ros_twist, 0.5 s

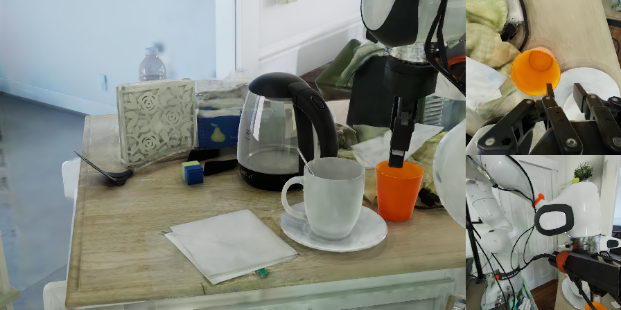R 201 -356 127, 7 -11 -99, -19 97 -12, 32. Camera 34 573 498, 41 -83 -38, -90 -44 0

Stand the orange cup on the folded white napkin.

twist: {linear: {x: -0.002, y: -0.001, z: 0.001}, angular: {x: 0.00, y: 0.00, z: -0.01}}
gripper: {position: 0.031}
